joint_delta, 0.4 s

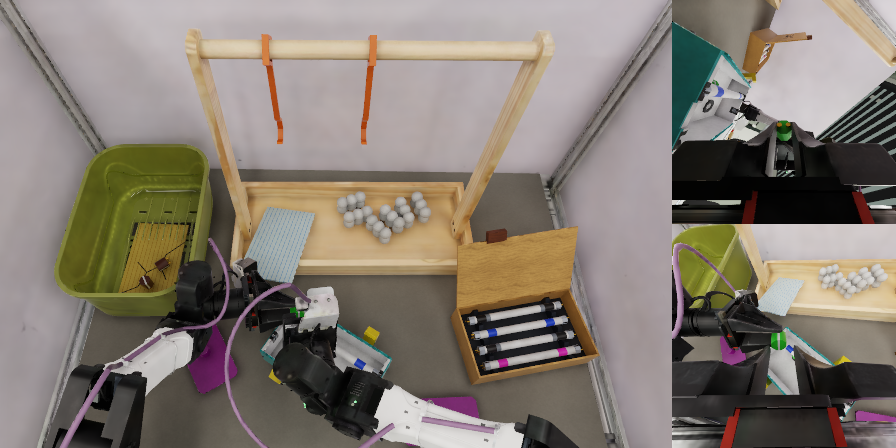R joints 66 94 70 -7 48 32, 289 54 210, 90 22 -38, 18 -97 -14, 38. L joints -10 98 45 30 66 -99, 322 74 189, 20 -97 -16, 52 -3 85, 23. Camera 4 -2 1050, 50 0 -86, 1 -100 1

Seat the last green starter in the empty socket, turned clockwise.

R482518512521472487501 L500500500500498500477
